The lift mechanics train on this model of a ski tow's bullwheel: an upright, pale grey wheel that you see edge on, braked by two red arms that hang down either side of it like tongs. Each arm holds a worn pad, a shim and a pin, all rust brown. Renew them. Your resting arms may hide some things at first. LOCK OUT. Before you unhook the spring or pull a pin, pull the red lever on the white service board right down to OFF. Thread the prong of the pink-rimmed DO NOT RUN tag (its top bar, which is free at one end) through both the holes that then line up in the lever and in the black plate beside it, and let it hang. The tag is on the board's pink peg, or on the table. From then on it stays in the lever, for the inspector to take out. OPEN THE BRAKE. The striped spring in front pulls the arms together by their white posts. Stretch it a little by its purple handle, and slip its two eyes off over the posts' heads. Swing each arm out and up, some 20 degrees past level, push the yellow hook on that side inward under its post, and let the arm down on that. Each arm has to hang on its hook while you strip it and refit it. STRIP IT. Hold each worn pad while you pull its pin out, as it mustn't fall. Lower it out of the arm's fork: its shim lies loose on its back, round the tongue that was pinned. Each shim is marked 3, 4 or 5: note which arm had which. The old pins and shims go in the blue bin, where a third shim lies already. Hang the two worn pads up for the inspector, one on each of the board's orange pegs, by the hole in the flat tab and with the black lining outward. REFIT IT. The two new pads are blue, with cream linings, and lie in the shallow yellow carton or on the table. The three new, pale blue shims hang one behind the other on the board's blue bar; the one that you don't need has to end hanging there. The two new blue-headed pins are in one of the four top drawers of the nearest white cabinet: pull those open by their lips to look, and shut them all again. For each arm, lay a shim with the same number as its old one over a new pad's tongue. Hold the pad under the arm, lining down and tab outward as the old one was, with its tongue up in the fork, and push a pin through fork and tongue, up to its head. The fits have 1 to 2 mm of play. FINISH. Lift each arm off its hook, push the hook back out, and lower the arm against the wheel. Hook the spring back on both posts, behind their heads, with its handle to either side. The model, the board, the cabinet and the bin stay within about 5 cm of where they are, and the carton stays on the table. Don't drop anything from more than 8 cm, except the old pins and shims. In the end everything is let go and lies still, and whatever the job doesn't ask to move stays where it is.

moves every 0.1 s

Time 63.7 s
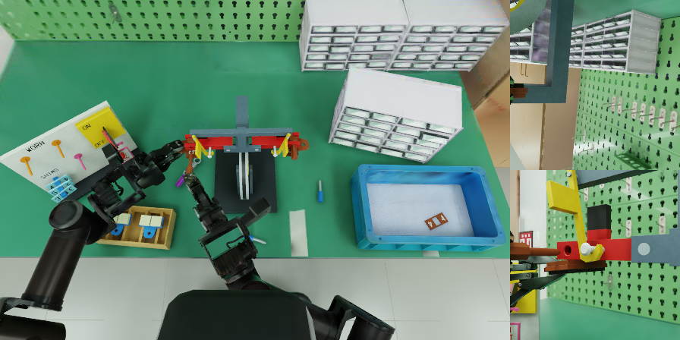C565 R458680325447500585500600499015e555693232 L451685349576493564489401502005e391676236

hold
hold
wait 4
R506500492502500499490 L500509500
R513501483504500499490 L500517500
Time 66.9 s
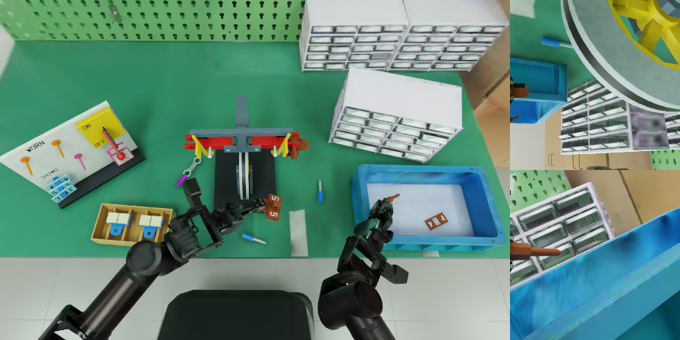C565 R589711321549519585455589506015e582689199 L504704317581531550531405508005e404689224

R522500508495505510490e495504510 L499499503
R515498505497504506490 L499499503
R507500503498502503490 L499499502
R502498502
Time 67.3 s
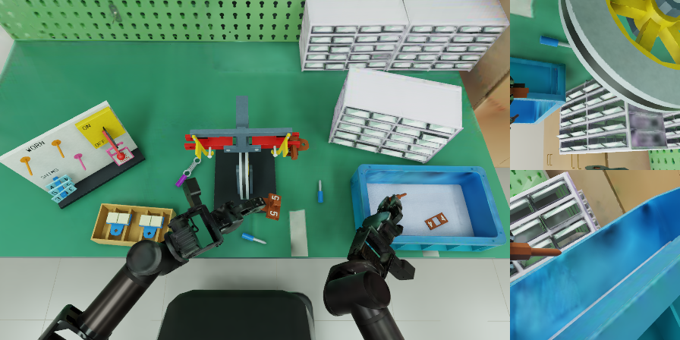C565 R593711323551527582449586504015e581690202 L504704317581531550531405508005e404689224

hold
hold
hold
R501500500500500500540 L500500501
R500500500500500500540
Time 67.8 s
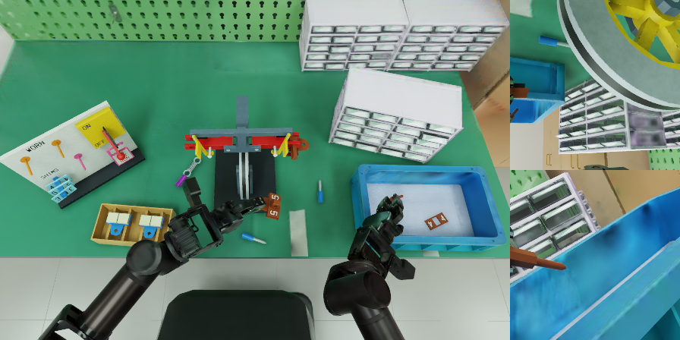C565 R594710323551527582449586504021e581690202 L504704317581531550531405508005e404689224

R500500500500500500540
R500500500500500500540
R496493494501499499536
R491486489502497497524
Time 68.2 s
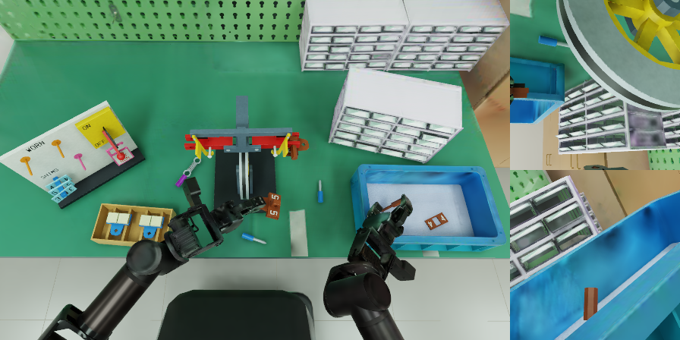C565 R593708322550525583449586505084e582689200 L503704317581531550531405508005e404689224

R485481491508487489510
R482478496513478482500
R486484496512475479500
R488486499512475478500
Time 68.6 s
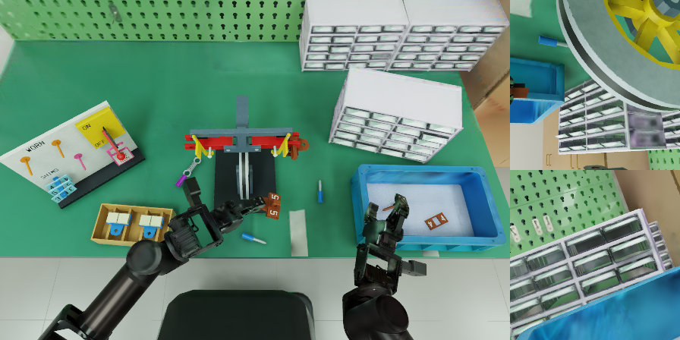C565 R584698322524498597469594510089e594679192 L503704317581531550531405508005e404689224

R489486501513475478500e536469497
R489486502514475478500e533471506
R489486502514476477500
R488486503514476477500
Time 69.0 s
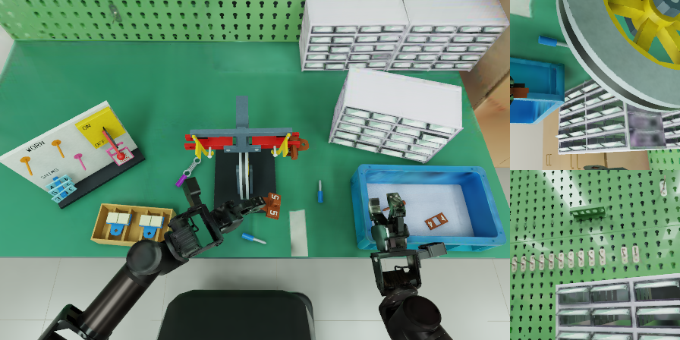C565 R579692322489477597490597522089e607669193 L503704317581531550531405508005e404689224

R484487503514476477500
R482489503515476477500
R478492502516477477500
R477494502517478477500
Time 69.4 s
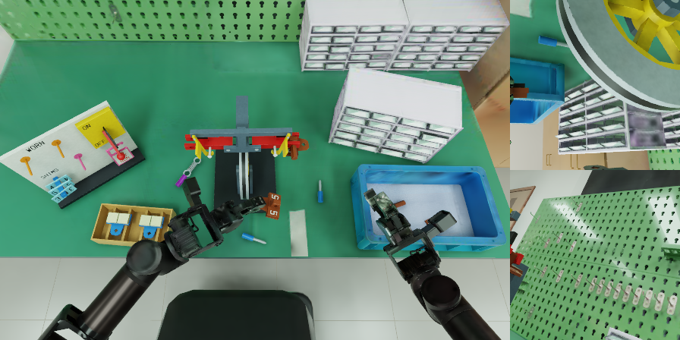C565 R568687322442467575512587548089e614662207 L503704317581531550531405508005e404689224

R471498500518479477500
R469501500519481477500
R462507498520482477500
R458511497521483477500
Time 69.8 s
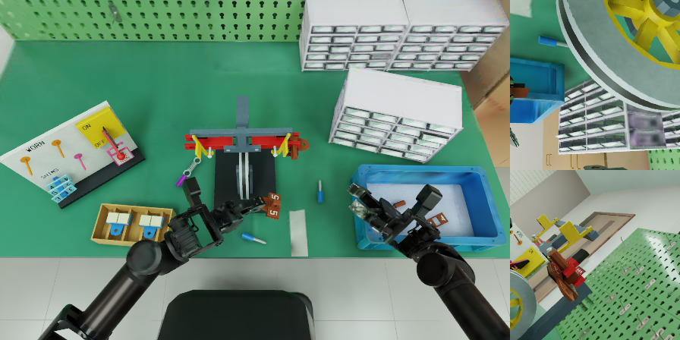C565 R553690319414476545522563575089e611665218 L503704317581531550531405508005e404689224

R452516495522484478500
R449520493522485479500
R451522491520487482500e480519516
R456522492518490485500e480518512
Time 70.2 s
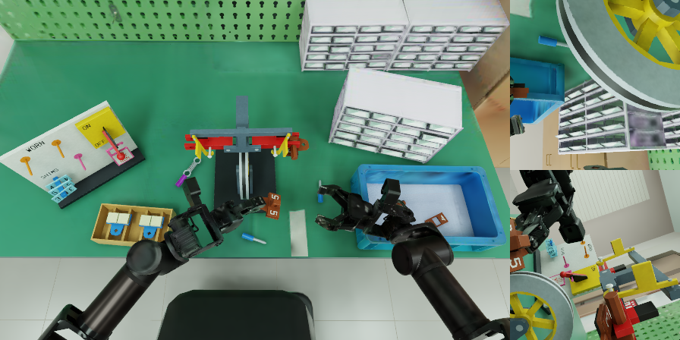C565 R533699316402495521519530594089e605671226 L503704317581531550531405508005e404689224

R464519494515493489500
R469517494512494491500
R479512496507496494500
R487507498504498497500
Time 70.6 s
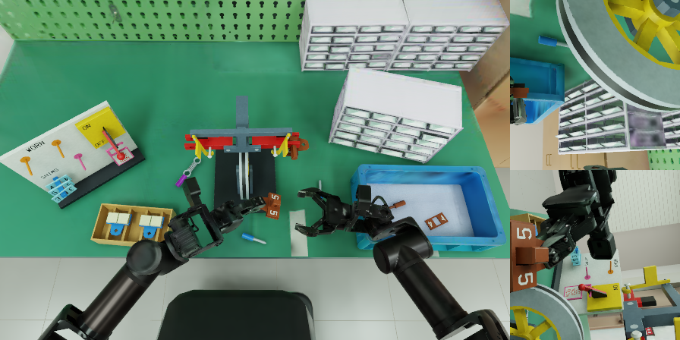C565 R522705313401503514514514598089e600675229 L503704317581531550531405508005e404689224

R495504499502499498500
R499502499
hold
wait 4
R492501503
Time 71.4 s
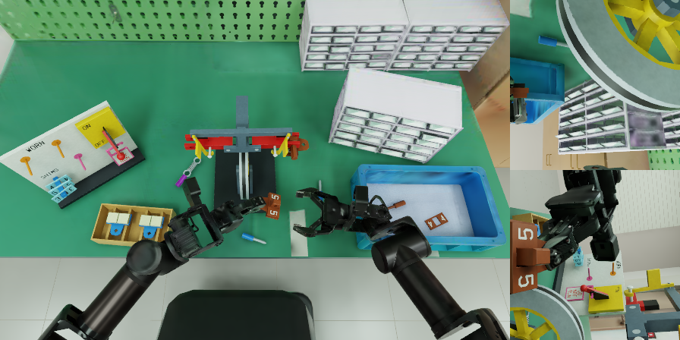C565 R521705313401504513514512598089e600675229 L503704317581531550531405508005e404689224

R483501506500499501500
R475499506
R472500505500498501500
R479499504
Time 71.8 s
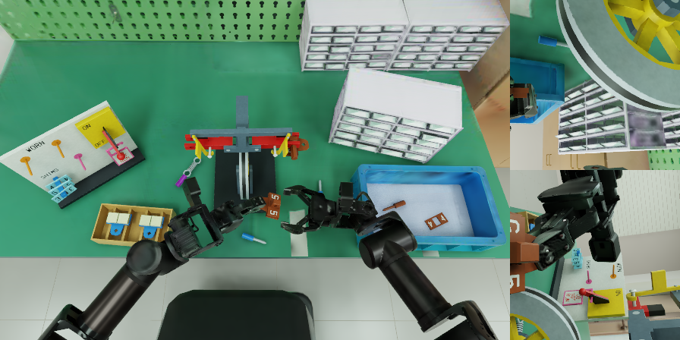C565 R512706315401504511512513599089e595678232 L503704317581531550531405508005e404689224

R486499503
R494500502
R497500500
hold
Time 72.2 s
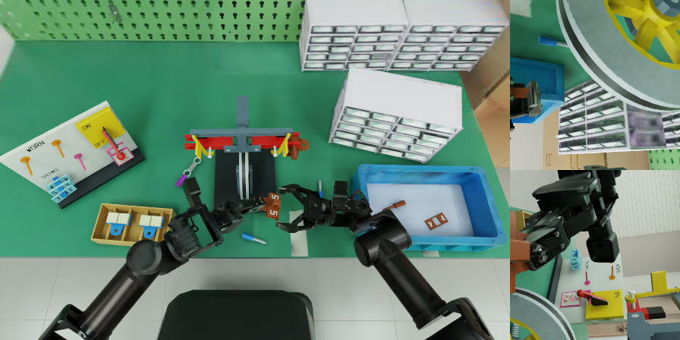C565 R510706316401504511511512599089e594678234 L503704317581531550531405508005e404689224

hold
R499500500500501500460
R499500500500501500460
R499500499500500500460
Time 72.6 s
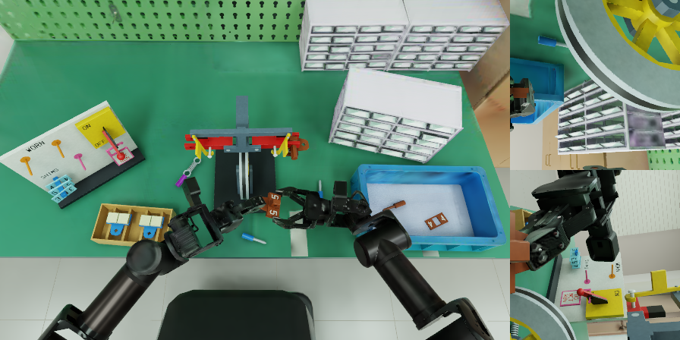C565 R509706316401504512512513598070e594678233 L503704318581531551531405508005e404689224

R500500500500500500460
R500500500500500500460
R500500500500500500460
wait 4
L500500500500501500526
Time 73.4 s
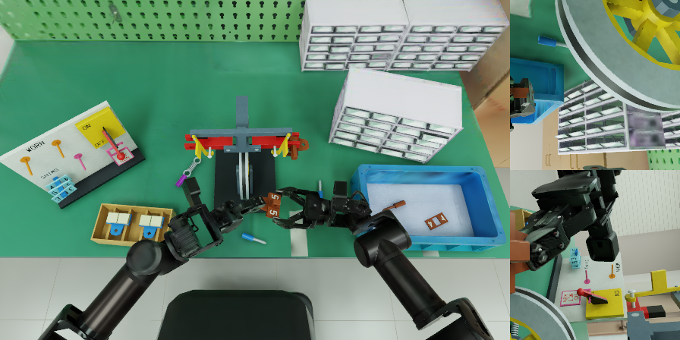C565 R509706316401504512512513598070e594678233 L504704318581531550531405507007e404689224

L500500500500501500526
L499501501500500500519
L499502500500500500505
hold
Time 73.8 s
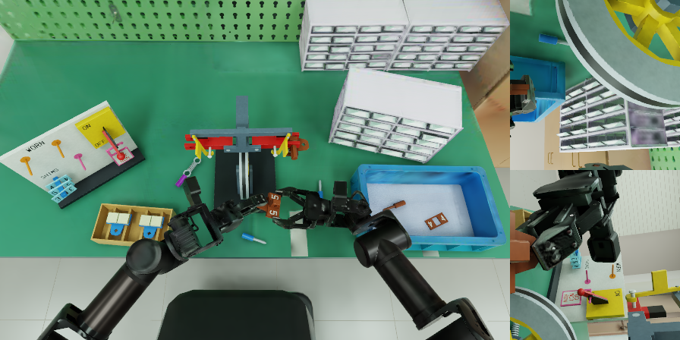C565 R509706316401504512512513598070e594678233 L504704318581530550531405507029e404688224

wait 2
L492498495
L485495491
L480491487
L478490486
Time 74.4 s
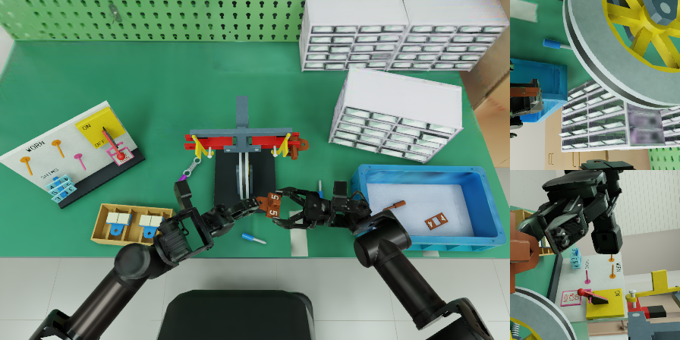C565 R509706316401504512512513598070e594678233 L497702314581531550531405507029e399686221

L483493489
L489495493
R506498502498505501490 L496497496
R511497503495511502490 L499498498
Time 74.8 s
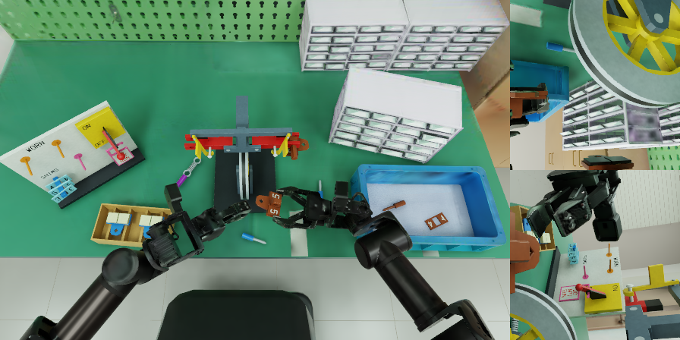C565 R511705317401503517517515597070e595678231 L493700312581531550531405507029e395684218

R525495504489523503490 L501498499
R536492505484532505490 L500498499
R544493502482535507490
R546493501482536508490
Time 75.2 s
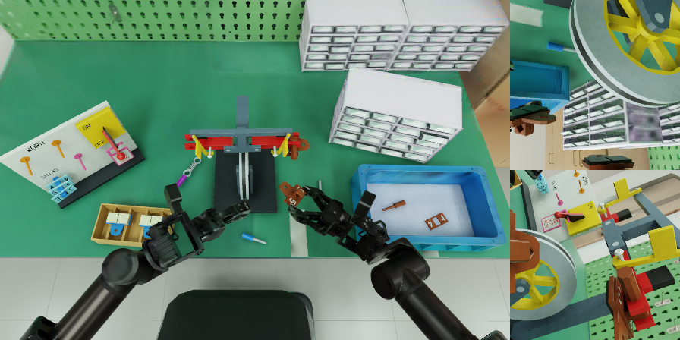C565 R526701322421503561557538573070e605673215 L493700311581531550531405507029e395684218

R549493501484536510490
R552492502486537512490
R557493503489537515490e491505460
R559492503492536517490e481514463
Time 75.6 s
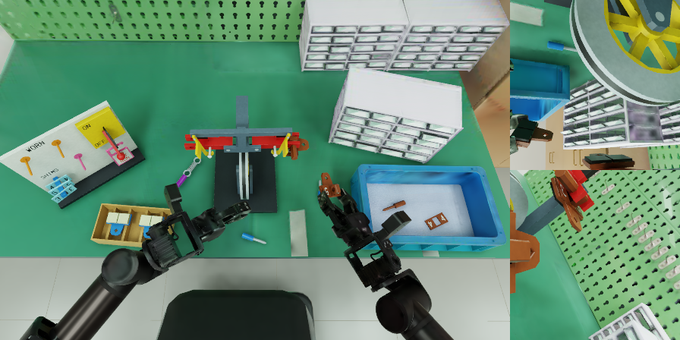C565 R550698325464507593575561525070e605672199 L493700311581530550531405507029e395684218

R563495504496534519490
R563494504500531519490
R565496505502530519490
R565496505504530519490
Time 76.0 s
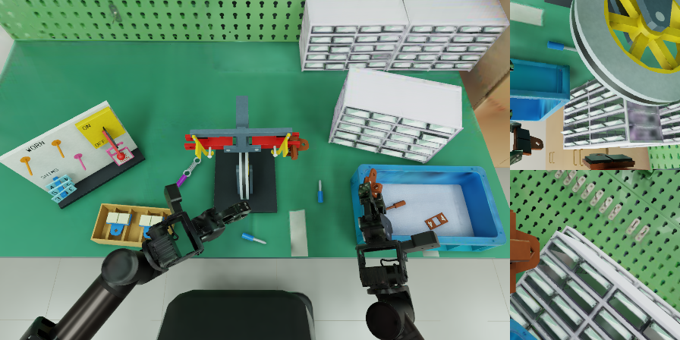C565 R577696326507503600559581493070e594680191 L493700311581530550531405507029e395684218

R554497505505525527490e459526499
R543496505507519535490
R527494503510511539490
R514492503513504540490
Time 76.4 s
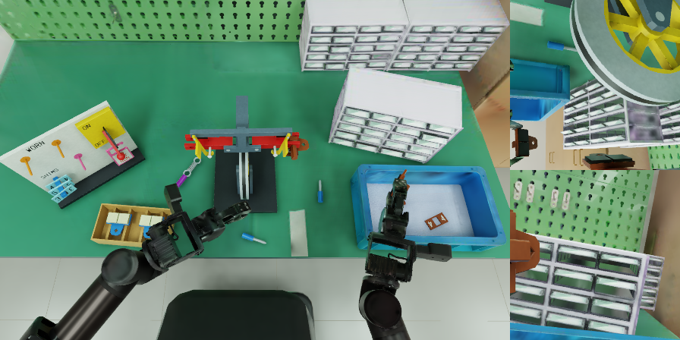C565 R591696328528504596508600494070e580688191 L493700311581530550531405507029e395684218

R509494502514502540490
R510494500513502539490
R509495500512502539490
R510494500513502538490
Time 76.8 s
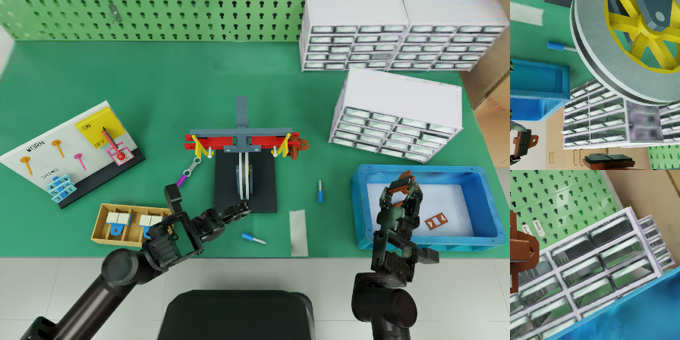C565 R594695329527504596450586511070e571691190 L493700311581530550531405507029e395684218

R509494500512502533490e491503501
R510495500510502528490e498501501
R507496501507501521490
R506497500505501516490
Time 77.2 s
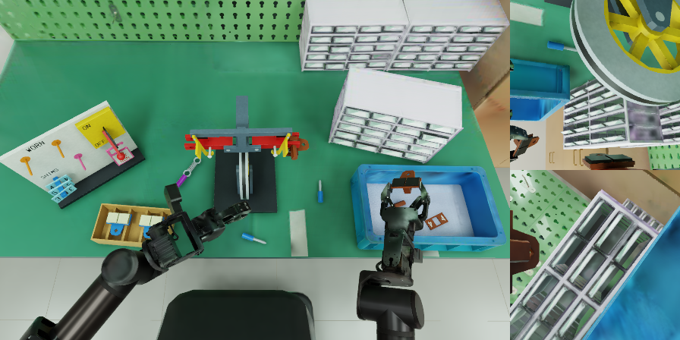C565 R597694329528503596421558521070e567692190 L493700311581530550531405507029e395684218

R503498500504501512490e503499500
R503498500503501509490e507498500
R500498501501499503490
R500498500
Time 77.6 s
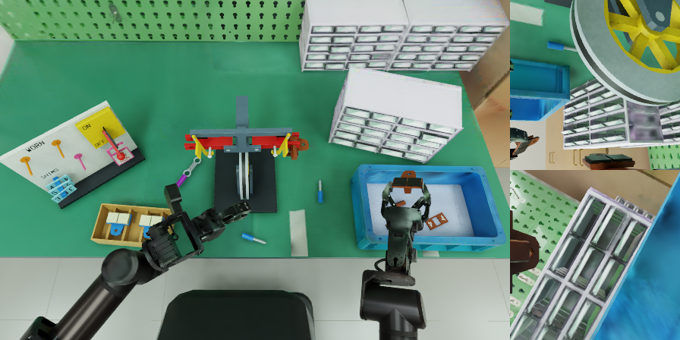C565 R597694329529503596416549524070e568692190 L493700311581530550531405507029e395684218

hold
hold
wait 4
R487496500501495497490 L503498500501498497540
R475492499501489493490 L505495499503497493540
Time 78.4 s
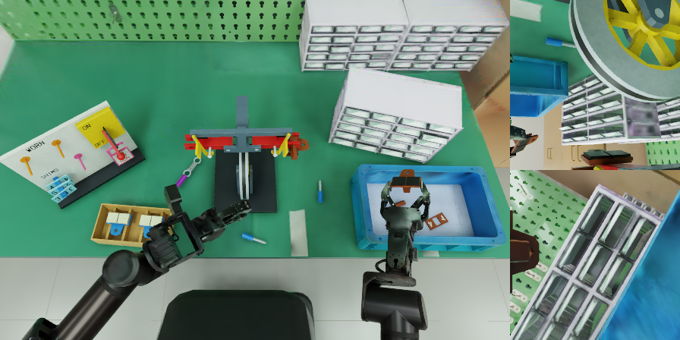C565 R594692329524501597417551520070e570691189 L494699311581527552528404506050e396685216

R453489497502480487490 L509493496504496488540
R438487494504473482490 L510491495505494485530
R431491492506470481490 L510494495503494487518
R433495491506469481490 L509496495502496489508
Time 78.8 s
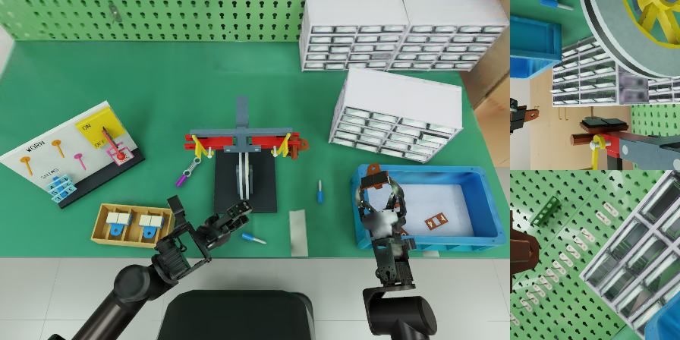C565 R569686326484491598429570495070e582685187 L498695310581507559508400500089e401688210

R434500490507468480490e530489514 L506497497502497492500
R435500489510468480490e527492524 L503501498501498496500
R439504490512469482490 L501502499
R440506490513468483490 L501503500
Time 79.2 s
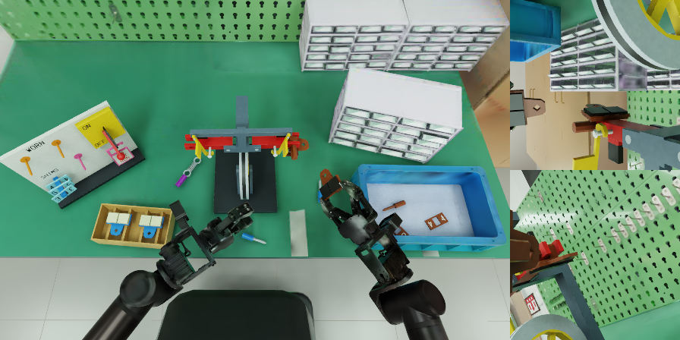C565 R541686321438488577458589481070e593682197 L499694309580501560503400498089e403689208

R443509489514468484490 L500502501
R445509489516469484490
R452510491515471487490
R457509492514473489490
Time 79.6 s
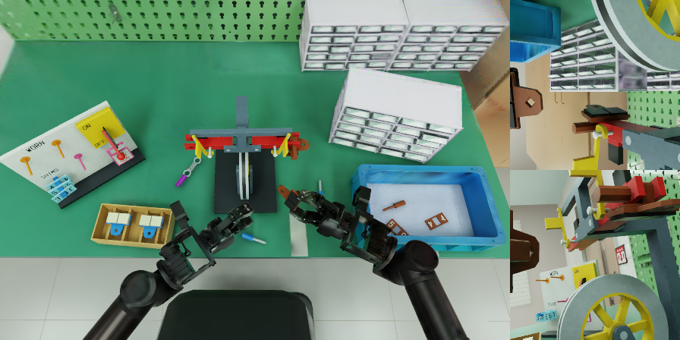C565 R519691314408492539486598488070e596680219 L499694309580501560503400498089e403689208

R465509495513478491490
R468507496511481493490
R478504498507487496490
R487500500505493498490
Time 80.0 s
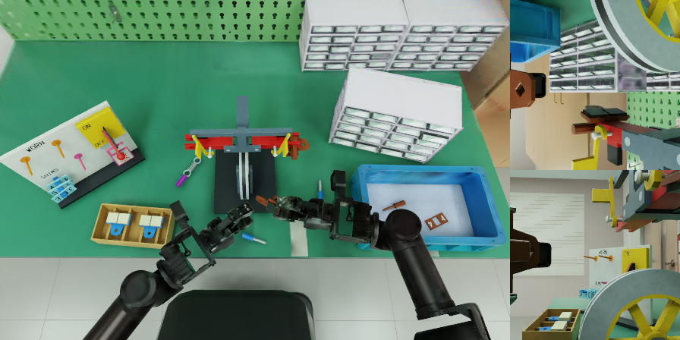C565 R509695311401497515497600500070e592679235 L499694309580501560503400499089e403689208

R494501501502497499490
R497500500
hold
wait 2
L508501505
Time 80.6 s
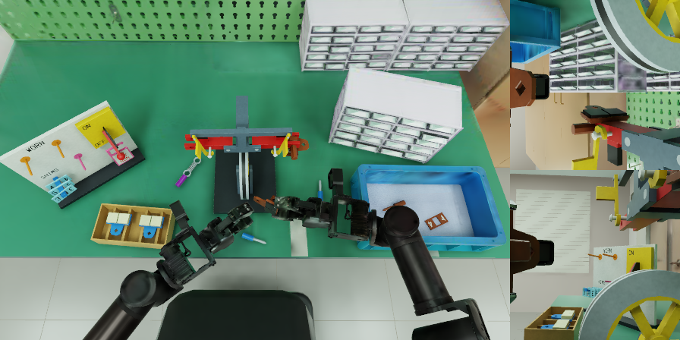C565 R508695311401497514498600501070e592679236 L499694309580501560503400499089e404690208

L515502509500501499500
L520500513
L521500515501502500500
L517499511
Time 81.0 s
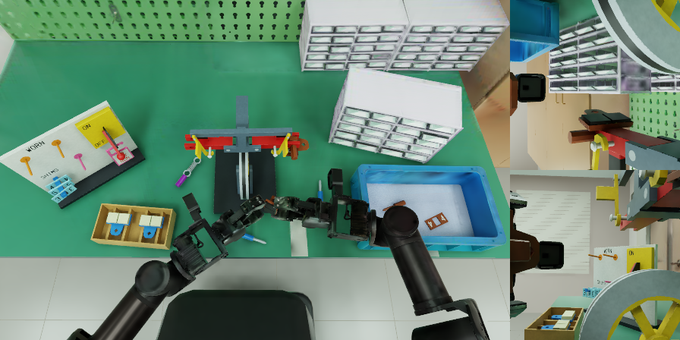C565 R508695311401497514497600501070e591679236 L507695315581501559502400498089e409692214

L510499508
L505499503
hold
hold
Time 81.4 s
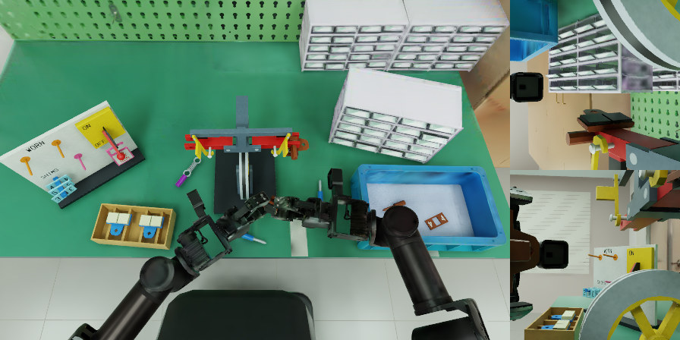C565 R508695311401497514497600501070e591679236 L508695316581501559502400498089e411693216

hold
L500500499500500499460
L500500500500500499460
L500500500500500500460
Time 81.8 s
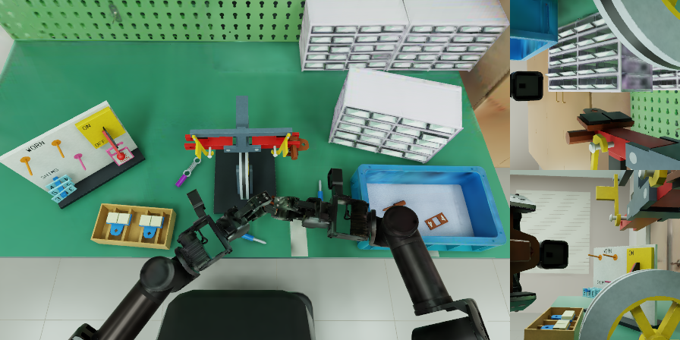C565 R508695311401497514497600501070e591679236 L509695316581500559502400498070e411693216

L500500499500500500460
L500500499500500500460
L500500500500500500460
hold
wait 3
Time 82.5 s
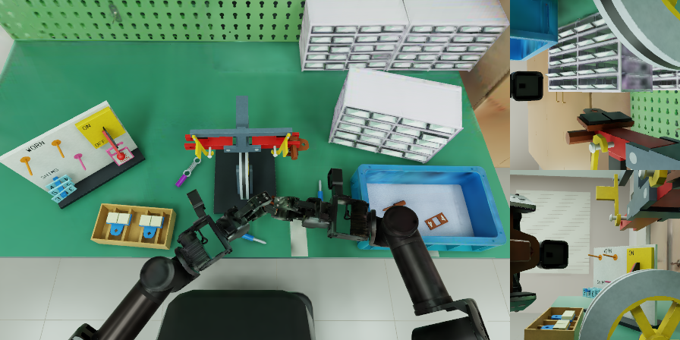C565 R508695311401497514497600501070e591679236 L509695316581500559502400498070e411693216

R500500501500500500521
R500500501500500500521
R500500500500500500518
R500500499500500500505
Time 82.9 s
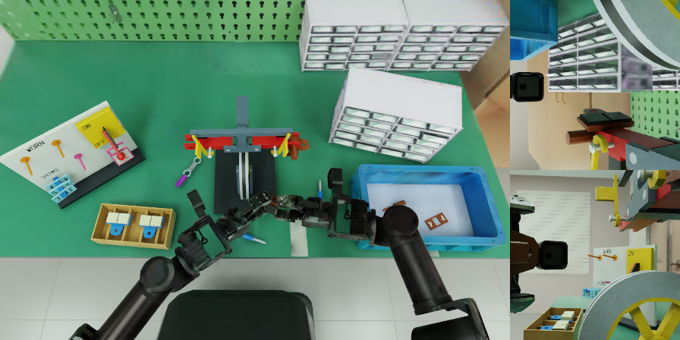C565 R508695311401497514497600501089e592678237 L508695316581500559502400498070e411693216

hold
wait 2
R511500499
R523501497
R534503500510505495500
